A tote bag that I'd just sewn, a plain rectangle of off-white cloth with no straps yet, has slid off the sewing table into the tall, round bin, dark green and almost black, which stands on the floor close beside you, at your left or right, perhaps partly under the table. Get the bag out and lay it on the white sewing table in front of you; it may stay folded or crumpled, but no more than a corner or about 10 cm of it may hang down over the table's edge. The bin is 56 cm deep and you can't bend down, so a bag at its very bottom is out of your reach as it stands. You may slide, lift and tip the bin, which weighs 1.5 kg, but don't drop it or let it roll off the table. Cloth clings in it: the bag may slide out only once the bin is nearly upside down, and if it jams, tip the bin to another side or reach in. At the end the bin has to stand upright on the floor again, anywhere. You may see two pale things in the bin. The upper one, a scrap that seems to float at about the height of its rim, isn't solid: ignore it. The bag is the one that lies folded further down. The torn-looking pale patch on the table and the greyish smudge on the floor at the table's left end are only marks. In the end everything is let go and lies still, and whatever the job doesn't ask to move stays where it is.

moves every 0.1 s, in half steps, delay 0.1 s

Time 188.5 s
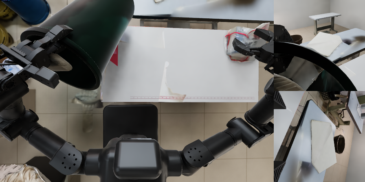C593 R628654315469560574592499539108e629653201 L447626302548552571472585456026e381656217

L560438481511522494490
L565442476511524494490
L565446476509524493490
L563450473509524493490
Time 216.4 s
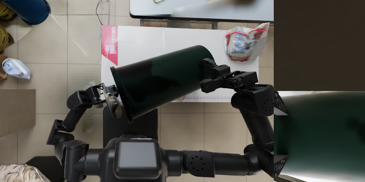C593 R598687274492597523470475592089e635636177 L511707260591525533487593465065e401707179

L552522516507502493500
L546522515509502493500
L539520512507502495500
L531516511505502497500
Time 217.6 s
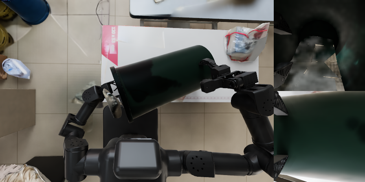C593 R598687274492597523470475592089e635636177 L528716265593515533494597475065e414713186

L508500503
L504500503
hold
L502496500
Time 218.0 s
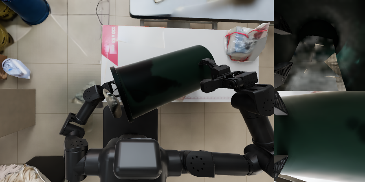C593 R598687274492597523470475592089e635636177 L529717266594514532494597475065e414713187

L502496500
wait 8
L485482494500500500493
L470466487500500500493
L449468478500498502491
L440478468500500502494
L459490475
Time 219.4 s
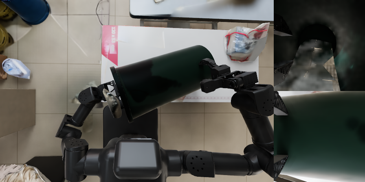C593 R598687274492597523470475592089e635636177 L522711262594514532494597476057e409711184

L457496475
L447494465498500502500
L452500472
L452500468499498504500
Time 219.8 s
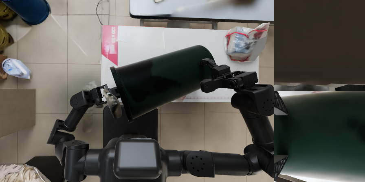C593 R598687274492597523470475592089e635636177 L513709257594515532493597476055e400706178

L443502463
L454504471497500504500
L456516473
L450522468497500506500
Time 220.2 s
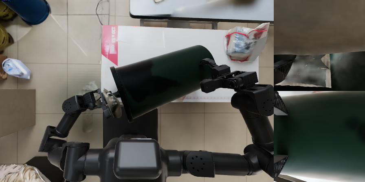C593 R598687274492597523470475592089e635636177 L504709251593516532492597475055e393700171

L463522478497500506500
L471520481
L471524481499500504500
L468530485497498506500
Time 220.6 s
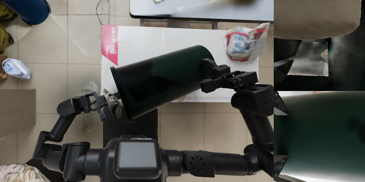C593 R598687274492597523470475592089e635636177 L497712246593518532490596475055e388695166

L478520488
L481518489
L483518491497500504500
L485516494
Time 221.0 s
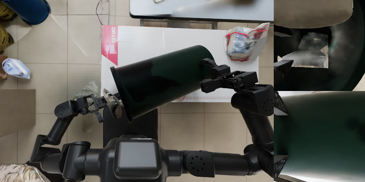C593 R598687274492597523470475592089e635636177 L493715244593520532488596474055e387693162

L487514494
L487514494
L487514494
L487514494
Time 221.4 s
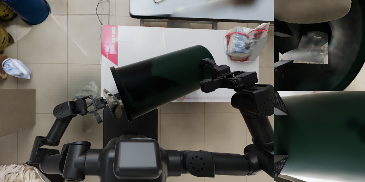C593 R598687274492597523470475592089e635636177 L491717243592521532487596474055e386692161

L490510496
L494506499
L498504500
L498504500
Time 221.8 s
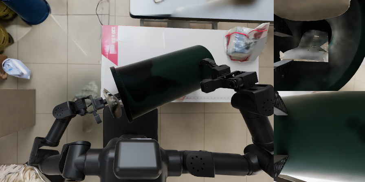C593 R598687274492597523470475592089e635636177 L490718242592521532487596474055e386692161

L498504500
L498504500
L498504500
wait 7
L514520500
L528538502502502500500
L542544506502504498495
L547546511502504498495
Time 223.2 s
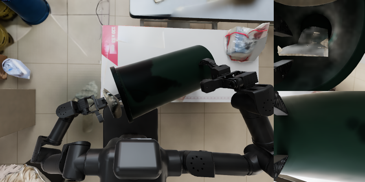C593 R598687274492597523470475592089e635636177 L493724242592522531486596474055e389695162

L550536514502502498495
L554522517
L554508518502502498500
L552502518
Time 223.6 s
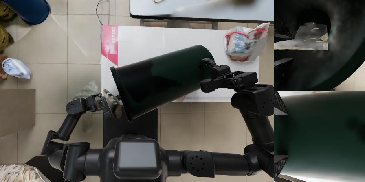C593 R598687274492597523470475592089e635636177 L503732244593522530486596475050e396702166

L548498520
L546496519500502498500
L528494513
L524494514
